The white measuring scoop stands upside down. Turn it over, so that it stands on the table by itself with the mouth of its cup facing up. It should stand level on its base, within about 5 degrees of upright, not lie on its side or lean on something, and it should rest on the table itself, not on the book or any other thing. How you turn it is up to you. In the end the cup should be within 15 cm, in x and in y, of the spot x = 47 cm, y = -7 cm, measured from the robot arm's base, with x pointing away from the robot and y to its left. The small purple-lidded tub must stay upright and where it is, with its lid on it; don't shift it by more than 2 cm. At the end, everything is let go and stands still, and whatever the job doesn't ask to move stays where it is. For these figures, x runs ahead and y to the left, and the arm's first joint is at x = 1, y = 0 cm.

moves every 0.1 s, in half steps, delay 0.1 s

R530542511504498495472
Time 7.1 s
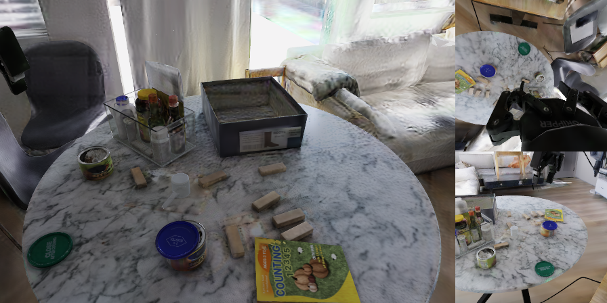C536 R415554362490597524415479549088e351478251

R562582522505498489472
R591622532506496485475
R605644534506494485484
R612650536504494485493
R611648540506494485500
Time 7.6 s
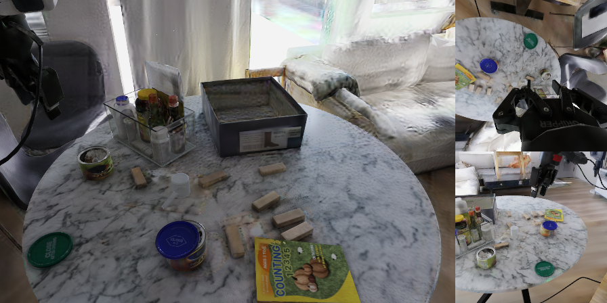C536 R427569365496596527414483548059e356475258

R608644545506494485500
R604644550508494486500
R604644552508494486500
R607644555509494484500
R610644558507492481500
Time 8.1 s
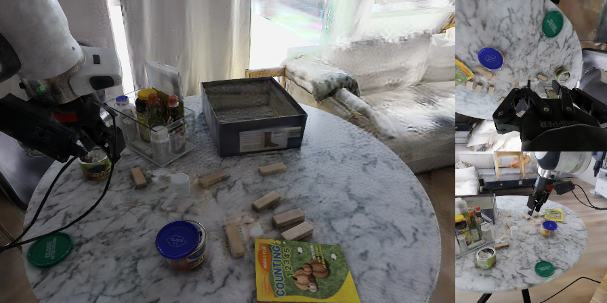C536 R444596371503595532412488545059e372473281

R614648559506492479500
R604640559505492476500
R591630559505494476500
R573604552504494478500
R559578542505496483500
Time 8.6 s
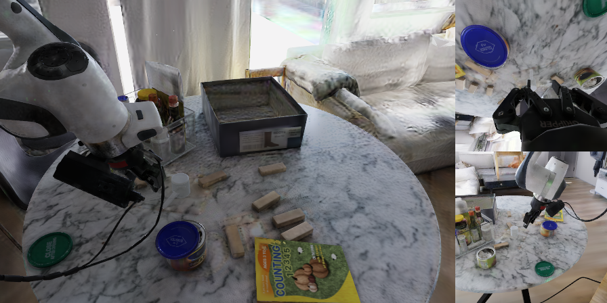C536 R458618378511592537410494542059e385481308

R546542530506496487500
R536516519505498491500
R528498512504498493500
R520490510502500494500
R514490508
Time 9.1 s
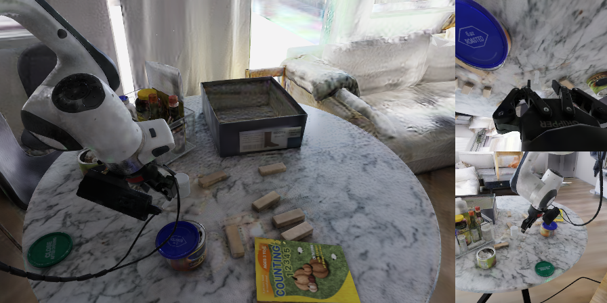C536 R464629383515591539408498540059e392489318

R511492505
R510494503
R506498500
R504500499
hold
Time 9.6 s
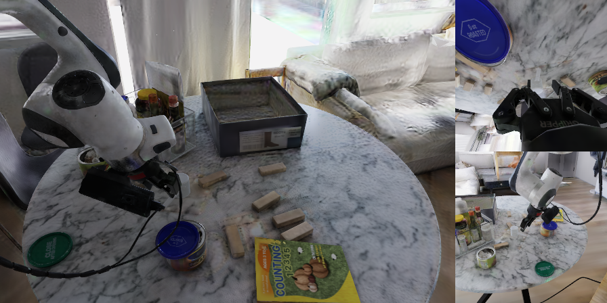C536 R465628384517590539408499540059e393489318

hold
hold
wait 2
R505528512500500500490
R510554524500500500490
R510556522500500500493
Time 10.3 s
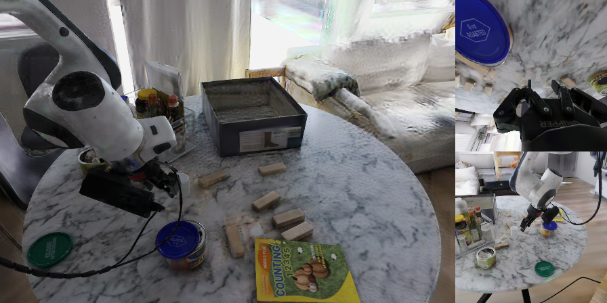C536 R465629384517590540409499540053e393490318

R514560523498500499492
R516558523499500498492
R517544521501500498486
R513532518501500498492
R513516512501500498489
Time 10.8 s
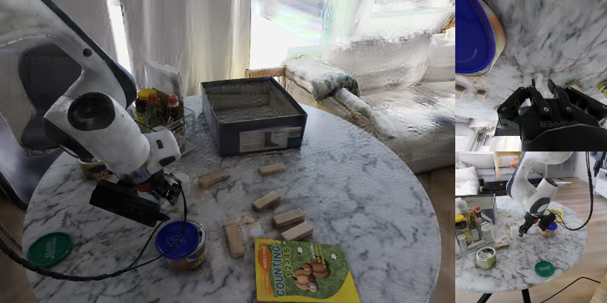C536 R466639388517590539408499540036e398497324

R510504507501500498495
R507498504501500498490
R505496504500500500494
R503496503500500500474
R502496501500500500478
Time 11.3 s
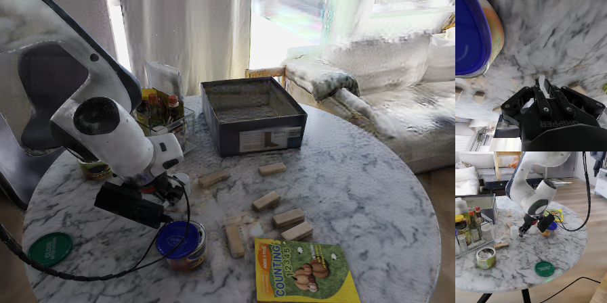C536 R467641389517590539408500540020e399499326

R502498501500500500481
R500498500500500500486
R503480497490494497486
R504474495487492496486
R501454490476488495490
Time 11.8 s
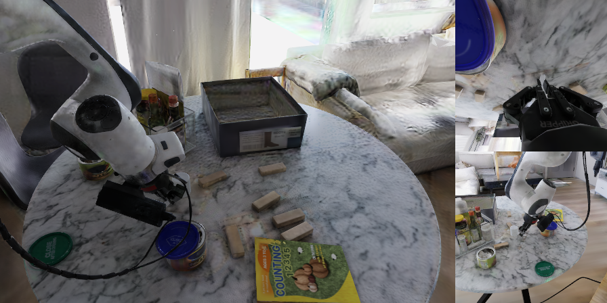C536 R469640389517591538408501539013e399498326

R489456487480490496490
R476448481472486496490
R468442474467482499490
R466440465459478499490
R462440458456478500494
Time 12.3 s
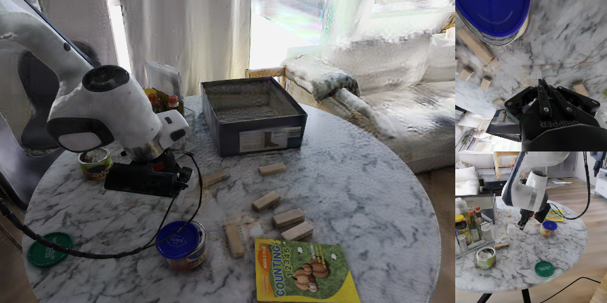C536 R472633389521595525405514527003e390496328

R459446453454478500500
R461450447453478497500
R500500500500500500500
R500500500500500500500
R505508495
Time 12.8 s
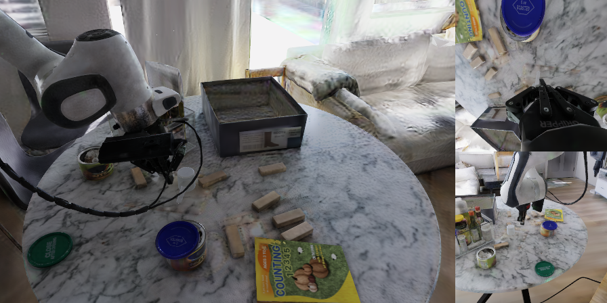C536 R469624388524597509403523511000e379493329

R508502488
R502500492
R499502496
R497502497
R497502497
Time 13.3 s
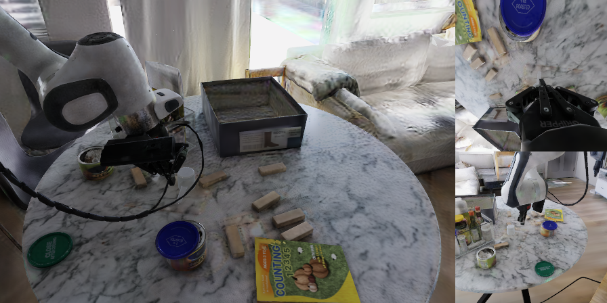C536 R471625388524597509403523512000e381493329

R501502496512500510540
R504502495525498515540
R510500493536498521540
R517494490542498522540
R514490496545498523540
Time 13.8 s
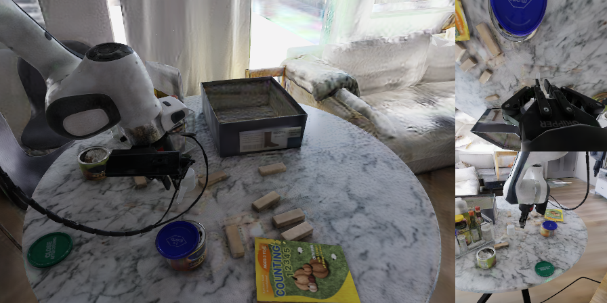C536 R471628387516597520402514513024e387493326

R510492503545498523531
R499514516532496518513
R494532529520496512500
R492544537509496507495
R489550540503498505500
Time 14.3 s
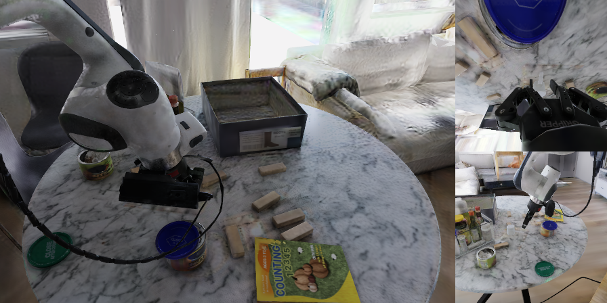C536 R474630386507591540401501514050e399493318

R493550533501498504492
R501544525499500502492
R505536518500500500492
R508530515
R507528512
